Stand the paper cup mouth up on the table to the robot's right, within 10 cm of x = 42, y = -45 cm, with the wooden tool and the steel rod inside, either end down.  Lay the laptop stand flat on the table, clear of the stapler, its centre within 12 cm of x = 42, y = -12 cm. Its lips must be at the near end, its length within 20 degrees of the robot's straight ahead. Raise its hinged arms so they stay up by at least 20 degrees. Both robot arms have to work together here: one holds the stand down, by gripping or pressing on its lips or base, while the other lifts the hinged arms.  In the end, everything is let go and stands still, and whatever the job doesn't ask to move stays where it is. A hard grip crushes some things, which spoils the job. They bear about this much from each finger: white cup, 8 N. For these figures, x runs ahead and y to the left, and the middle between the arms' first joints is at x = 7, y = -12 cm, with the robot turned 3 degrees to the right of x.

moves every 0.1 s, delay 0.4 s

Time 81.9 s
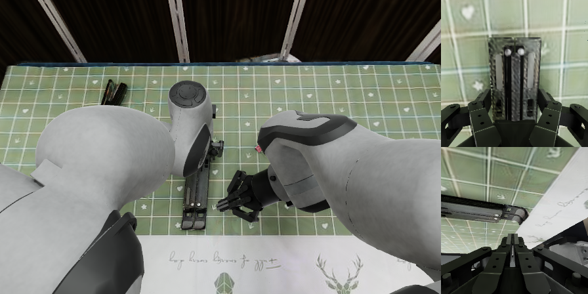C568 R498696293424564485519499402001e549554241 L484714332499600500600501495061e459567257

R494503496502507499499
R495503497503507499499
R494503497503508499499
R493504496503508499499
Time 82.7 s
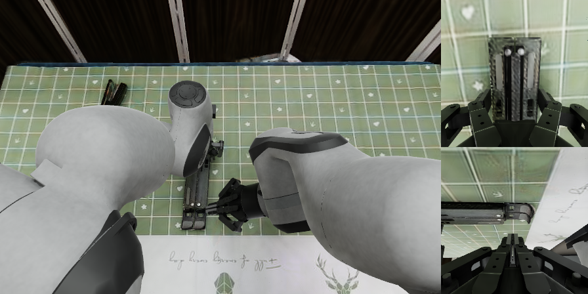C568 R492698292423564499499498400001e546554240 L484714332499600500600501495061e459567257

R501500499503501499499
R501500499503501499499
R501500498
R501500498
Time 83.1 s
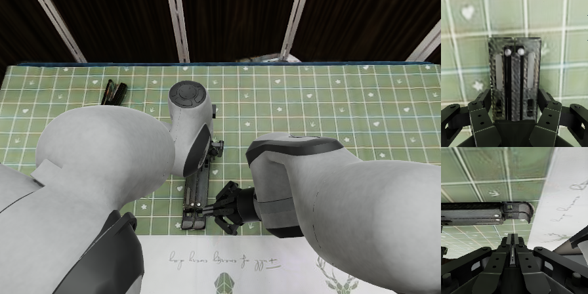C568 R491699292423564500497497400001e546554240 L484714332499600500600501495061e459568257

hold
hold
hold
hold
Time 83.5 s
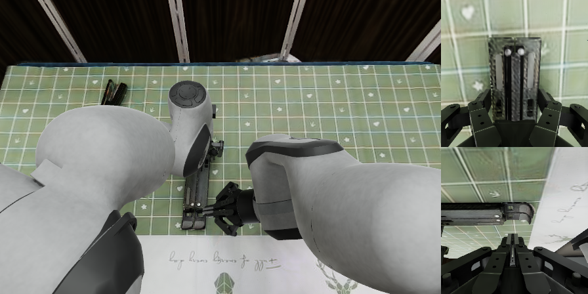C568 R491699291424565502496500400001e546554239 L484714332499600500600501495061e459568257

hold
hold
hold
hold
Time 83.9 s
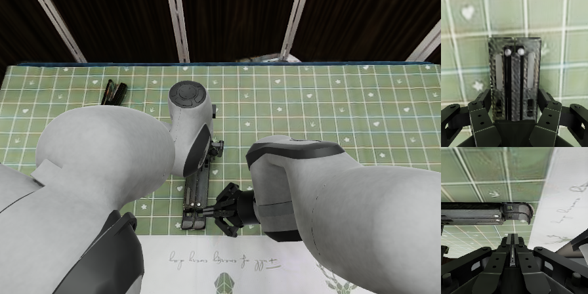C568 R491699291424565503496500400001e546554238 L484714332499600500600501495061e459568257

R490509501
R482518502
R482519502
R480525504
R481527506
R481527507
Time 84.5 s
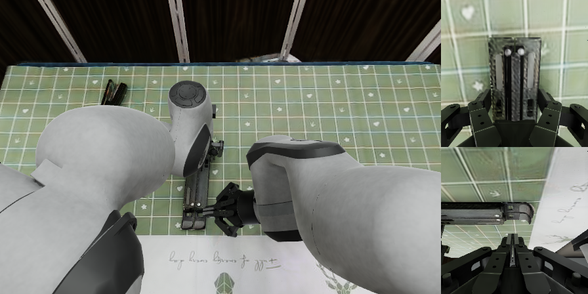C568 R490699291423564504495501400001e545554240 L484714332499600500600501495061e459568257

R485523506
R488522506
R491520506
R493519506
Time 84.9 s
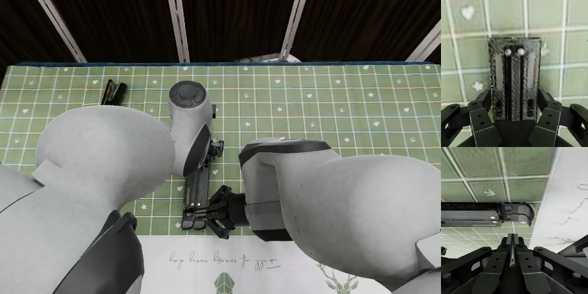C568 R485703291423564504496501400001e544556244 L484714332499600500600501495061e459568257

R494518505
R494518504
R495518504
R495518504
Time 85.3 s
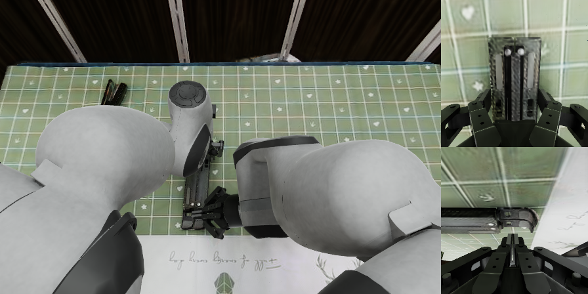C568 R483707291423564503496500400001e542559249 L484714332499600500600501495061e459568257

R496517504
R497514505
R497512505
R497510505
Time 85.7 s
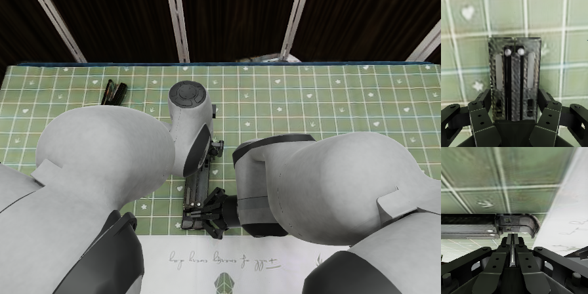C568 R483710291423564503496500400001e542561252 L484714332499600500600501495061e459568257

R498508505
R498508504
R498508504
R498507503
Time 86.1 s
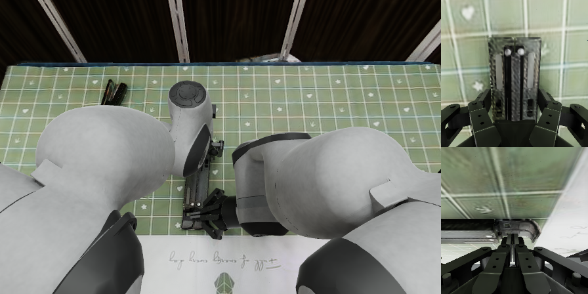C568 R482711291423564503496500400001e541562254 L484714332499600500600501495061e459568257

R499506503
R500504502
R502502501
R502502501
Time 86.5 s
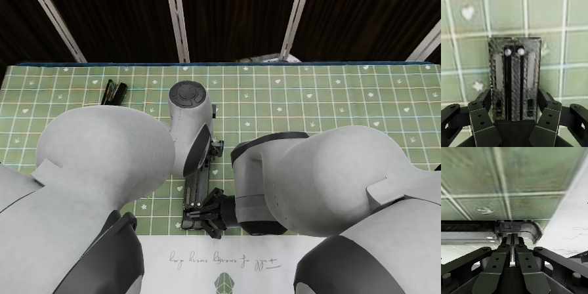C568 R482712292424564503496500400001e541563255 L484714332499600500600501495061e459568257

R502502501
R502502501
R502502501
R502502501
R502502501
R502502501
R502502501
R502502501
R502502501 L500497499503500500490
R502502501 L500492498507500499490
R502502501 L499486497512500499490
R502502499 L499479495515499499490
R501502498 L498471491519499499490
R501502497 L498464489521499499490
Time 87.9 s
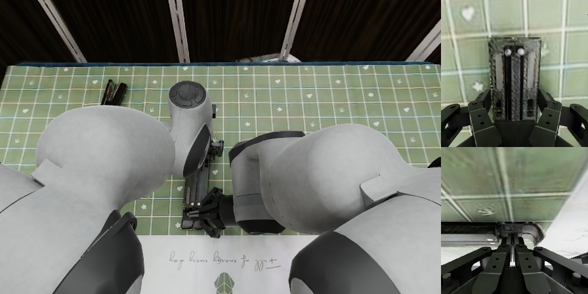C568 R481713292424565503496500400001e540563255 L485714333500600502600500495061e460567257

R502503497 L498459486522499498490
R502503496 L497458483522499497490
R502503496 L497461480520499496490
R502504495 L497465478518499496490
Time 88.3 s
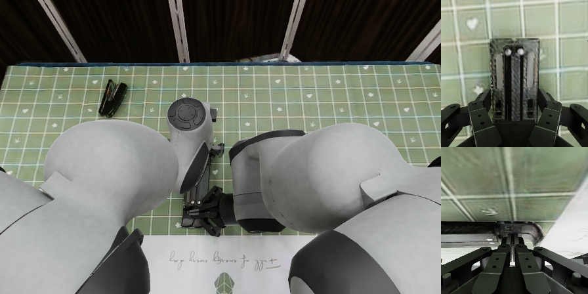C568 R481713293424564503496501400001e540563256 L485710334499597523600502494061e463566250

R503504494 L497471478514498496490
R503504494 L496477479512498497490
R503504494 L496486483507497497490
R503504494 L496493487503497498490
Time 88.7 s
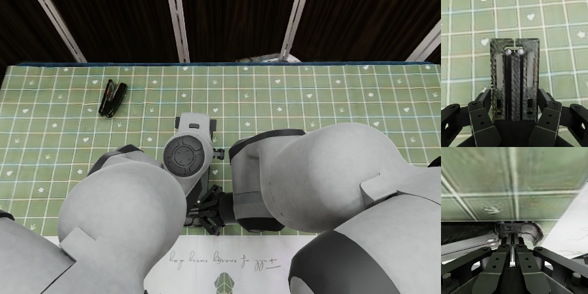C568 R481712294423564504496501400001e540563256 L485701331501589546600503494061e469563240

R503504494 L496498489500497498490
R503504494 L495499490498497498490
R503504494 L495500491498497498490
R502504494 L495500491498497498490
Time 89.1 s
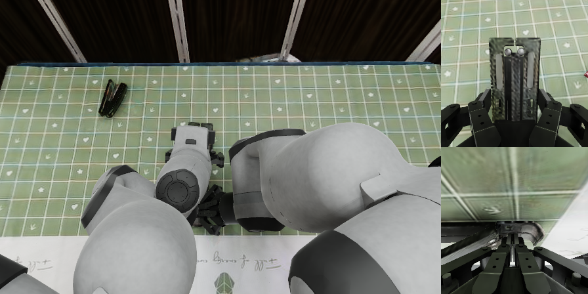C568 R481712294423564504496501400001e540563256 L485696329502584554600503493061e472563233

R503504494 L496500491498497498490
R503504494 L497500491498498498490
R503504495 L499500492497499498490
R504503495 L501500493
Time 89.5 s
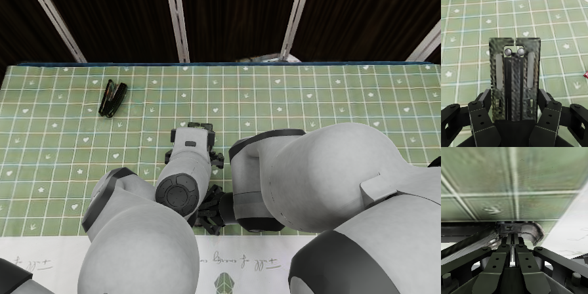C568 R481712294423564504496501400001e540563256 L485696329501584555600502494061e472563232

R504503496 L501500493
R504503496 L502501494
R504503497 L503502495
R504503497 L503502497
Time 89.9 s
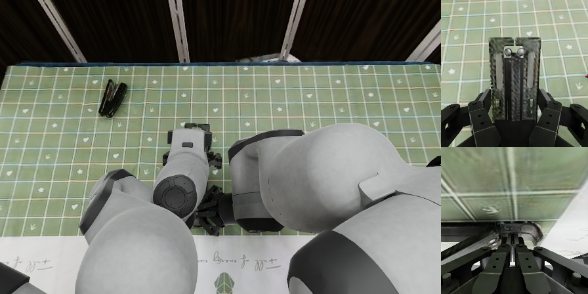C568 R481713293424564503496501400001e540563256 L484696328501584555600501496061e472563232

R503502498 L503502497
R503502498 L503503498
R503502498 L502503498
R503502498 L502503498
